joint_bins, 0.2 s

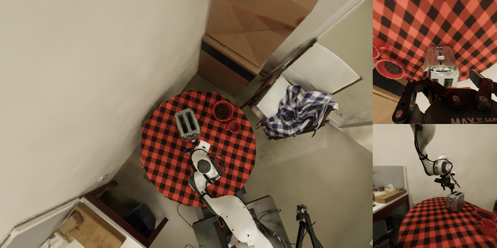R joints 2 31 4 -108 -13 158 19, 709 83 251, 31 1 -95, 3 100 2, 88. Camera 734 124 1544, 10 -3 -99, -34 -94 0

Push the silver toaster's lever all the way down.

128 136 126 131 126 134 128 255
